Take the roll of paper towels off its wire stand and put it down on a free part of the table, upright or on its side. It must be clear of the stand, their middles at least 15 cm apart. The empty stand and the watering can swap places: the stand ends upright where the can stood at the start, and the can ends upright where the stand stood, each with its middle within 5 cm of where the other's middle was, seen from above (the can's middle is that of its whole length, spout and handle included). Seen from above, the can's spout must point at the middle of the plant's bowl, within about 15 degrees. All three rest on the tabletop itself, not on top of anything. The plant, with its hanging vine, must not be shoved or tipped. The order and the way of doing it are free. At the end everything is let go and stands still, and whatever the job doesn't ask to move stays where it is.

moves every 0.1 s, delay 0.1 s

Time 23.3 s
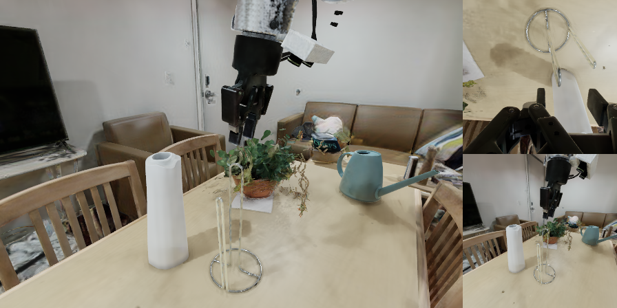C520 R504532351486599509446500416046e614440285

R493535505501494501500
R494526505501496501500
R495520506502497501500
R496515506502498501500
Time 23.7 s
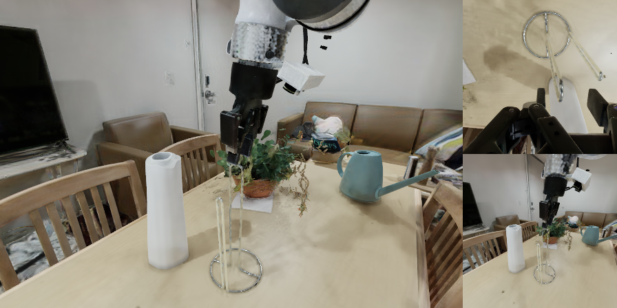C520 R503542351486599507450499413046e611443288

R496513506502498501500
R496512506502499501500
R496511507503499501500
R496510507503499502500
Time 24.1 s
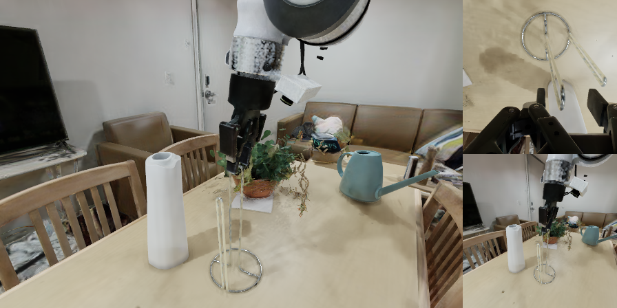C520 R502546351486599506450498413046e610445289

R497509507503499501500
R497508507503499501500
R498507507503499501500
R498505507503499501500
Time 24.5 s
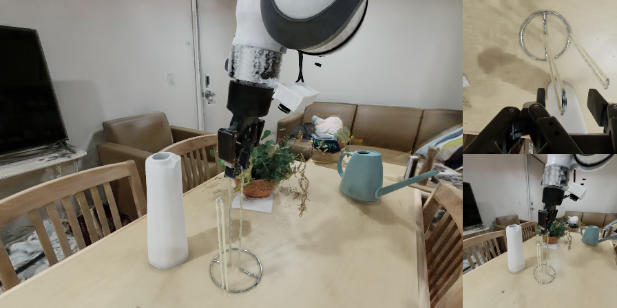C520 R502548352486599506450498413046e609446290

R499504506503499501500
R499502506503499501460
R499501506504499501460
R499501506504499501460
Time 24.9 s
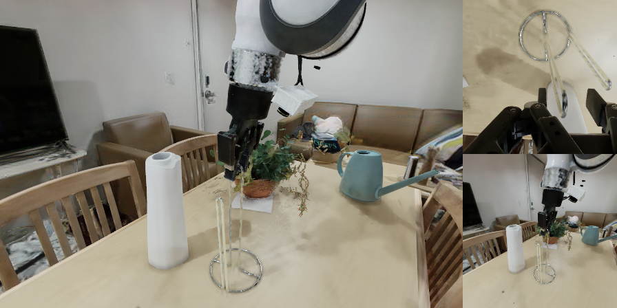C520 R501549352486599506450498413039e609447290

R499501506503499501466
R501501505503499500475
R502501503502499500483
R502501502502500500492
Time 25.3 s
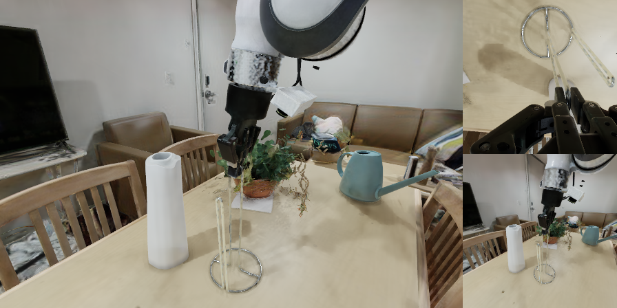C520 R501549353485599507451499413007e609447290

R502501501501500500494
R502501500501500500494
R503501499500500499494
R503501499
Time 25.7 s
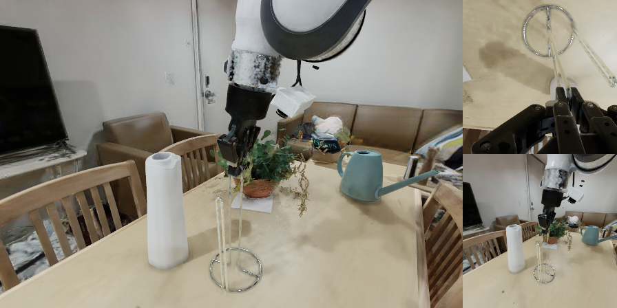C520 R501549354485598509451500413006e609447290

R503501499
R502501499
R502501499
R502501498
R502501498
R502501498
R502501498
R502501498
R502501498
R502501498
R502501498
R502501498
R502501498
R503486498500499500494
R505470498
R522458494500495500494
R536447492500492501494
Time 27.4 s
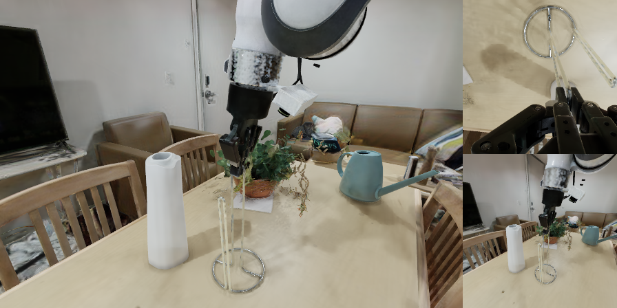C520 R502548353487599508452501412006e610445289

R547452490500492503494
R551462487499493504494
R551474484499494504494
R535482485499496504494
